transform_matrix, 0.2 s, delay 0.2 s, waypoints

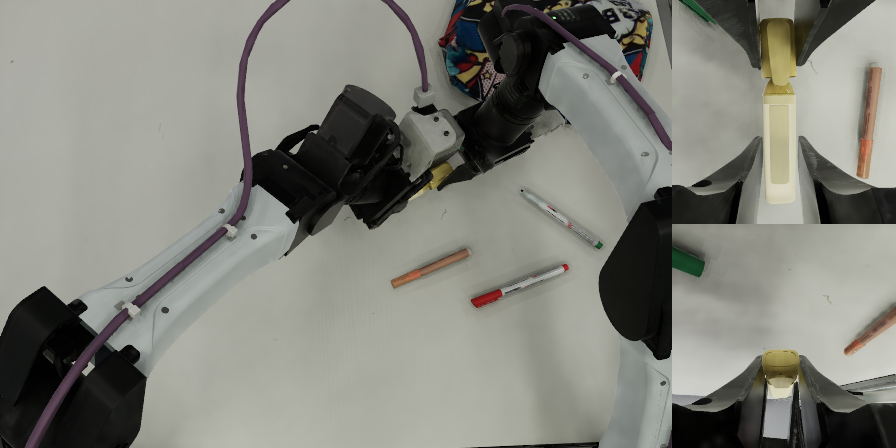R 401 -151 61, -13 25 -96, -88 -47 0, 23. L 369 -84 73, 24 -65 -72, -90 -43 10, 23. Camera 143 0 758, 27 -1 -96, -4 -100 -1
right matrix: 0.453 -0.882 -0.134 0.401 -0.846 -0.472 0.247 -0.151 -0.281 0.002 -0.960 0.061; gripper: 0.023
left matrix: 0.378 -0.895 0.236 0.369 -0.619 -0.434 -0.654 -0.084 0.688 0.101 -0.718 0.073; gripper: 0.023

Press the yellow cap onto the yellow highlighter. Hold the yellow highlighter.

right matrix: 0.411 -0.895 -0.176 0.385 -0.841 -0.446 0.306 -0.126 -0.352 0.022 -0.936 0.066; gripper: 0.000
left matrix: 0.321 -0.908 0.269 0.378 -0.576 -0.412 -0.705 -0.099 0.752 0.071 -0.656 0.090; gripper: 0.000
